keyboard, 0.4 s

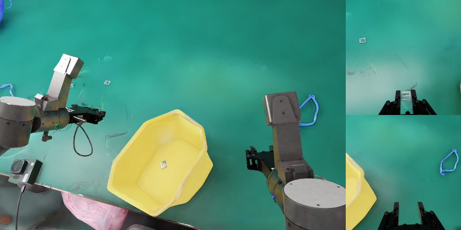R 121 519 198, -1 77 64, 100 0 1, 34. L -299 568 358, 24 82 52, 90 1 -43, 18. Camera 706, -12 86 50, 99 14 0

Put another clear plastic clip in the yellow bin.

L> d102 r18 s47 e11 x18
